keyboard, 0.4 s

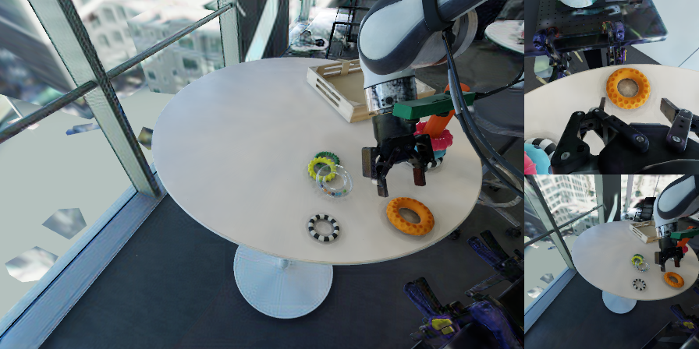R 291 398 330, 22 76 -61, -95 1 -33, 88. Camera 443, 0 73 69, 100 -1 0

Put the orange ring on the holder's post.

> d5 f15 s13
